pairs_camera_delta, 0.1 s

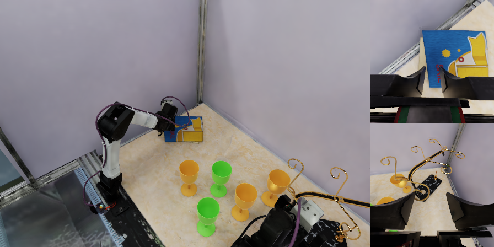R 339 290 712, 87 -17 46, 47 59 -66, 87. L -100 13 1375, 1 -14 99, 100 1 -1, 40. Camera 1019, 0 -72 -69

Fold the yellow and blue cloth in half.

R: position x=+0 y=+0 z=+0 | L: position x=-3 y=-9 z=+8 rotation rx=+0.5 ry=-3.0 rz=-2.8 grip=-1
